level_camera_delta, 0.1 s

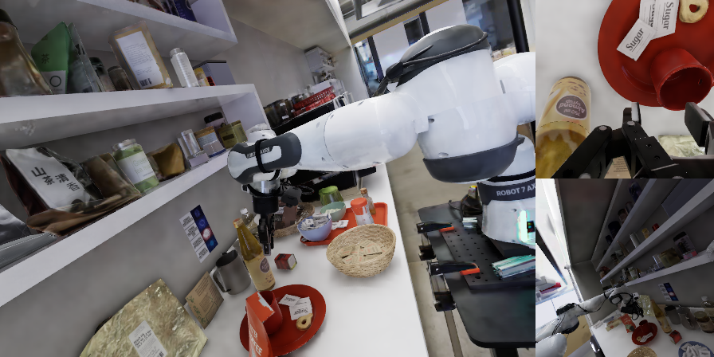R -138 354 746, -31 95 -8, -16 -13 -98, 46. Camera 552, -8 20 98, 93 37 0

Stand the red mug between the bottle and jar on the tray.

R466514492499502493499
